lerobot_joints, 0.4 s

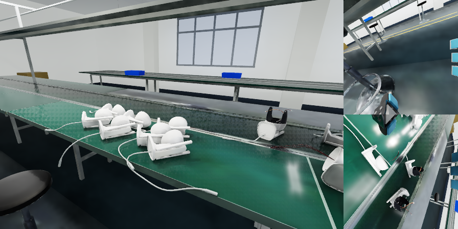R joints 74 27 120 89 20 -2 -84, 501 -538 313, 29 13 -95, -90 39 -22, 142, tips -102 -33 150, -165 -201 126, -134 -218 125, -106 -237 122. L joints -79 -76 -125 85 -69 -107 -2, 458 447 -450, 87 31 -38, 31 -95 -7, 144, tips -105 35 147, -157 204 127, -127 221 126, -95 235 127. Torso joints 210. Base. Head 0 19. Camera 112 2 340, 95 -1 -31, 0 -100 1
{"right_j1.pos": 74.3, "right_j2.pos": 27.1, "right_j3.pos": 120.4, "right_j4.pos": 89.4, "right_j5.pos": 19.8, "right_j6.pos": -1.9, "right_j7.pos": -83.7, "right_grip.pos": 100, "right_thumb_x.pos": -102.1, "right_thumb_y.pos": -32.8, "right_thumb_z.pos": 149.6, "right_index_x.pos": -164.6, "right_index_y.pos": -201.3, "right_index_z.pos": 126.2, "right_middle_x.pos": -134.3, "right_middle_y.pos": -218.3, "right_middle_z.pos": 125.2, "right_ring_x.pos": -105.6, "right_ring_y.pos": -237.3, "right_ring_z.pos": 122.4, "left_j1.pos": -79.0, "left_j2.pos": -75.8, "left_j3.pos": -125.3, "left_j4.pos": 84.8, "left_j5.pos": -69.3, "left_j6.pos": -106.5, "left_j7.pos": -2.0, "left_grip.pos": 99, "left_thumb_x.pos": -104.5, "left_thumb_y.pos": 35.5, "left_thumb_z.pos": 147.1, "left_index_x.pos": -156.6, "left_index_y.pos": 204.2, "left_index_z.pos": 127.4, "left_middle_x.pos": -126.7, "left_middle_y.pos": 221.3, "left_middle_z.pos": 126.3, "left_ring_x.pos": -94.7, "left_ring_y.pos": 234.7, "left_ring_z.pos": 126.8, "t1.pos": 210.0, "forward.pos": 0.0, "left.pos": 0.0, "turn_left.pos": 0.0, "pan.pos": 0.0, "tilt.pos": 19.0}

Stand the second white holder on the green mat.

{"right_j1.pos": 74.3, "right_j2.pos": 27.0, "right_j3.pos": 120.4, "right_j4.pos": 89.4, "right_j5.pos": 19.8, "right_j6.pos": -1.9, "right_j7.pos": -83.7, "right_grip.pos": 100, "right_thumb_x.pos": -101.6, "right_thumb_y.pos": -33.7, "right_thumb_z.pos": 149.5, "right_index_x.pos": -164.5, "right_index_y.pos": -201.2, "right_index_z.pos": 126.3, "right_middle_x.pos": -134.6, "right_middle_y.pos": -218.8, "right_middle_z.pos": 124.8, "right_ring_x.pos": -105.4, "right_ring_y.pos": -237.0, "right_ring_z.pos": 122.7, "left_j1.pos": -79.0, "left_j2.pos": -75.8, "left_j3.pos": -125.3, "left_j4.pos": 84.8, "left_j5.pos": -69.3, "left_j6.pos": -106.5, "left_j7.pos": -2.0, "left_grip.pos": 99, "left_thumb_x.pos": -104.5, "left_thumb_y.pos": 35.5, "left_thumb_z.pos": 147.1, "left_index_x.pos": -157.0, "left_index_y.pos": 204.9, "left_index_z.pos": 126.9, "left_middle_x.pos": -126.8, "left_middle_y.pos": 221.4, "left_middle_z.pos": 126.2, "left_ring_x.pos": -94.8, "left_ring_y.pos": 234.8, "left_ring_z.pos": 126.7, "t1.pos": 210.0, "forward.pos": 18.2, "left.pos": 9.5, "turn_left.pos": 2.0, "pan.pos": 0.0, "tilt.pos": 18.9}
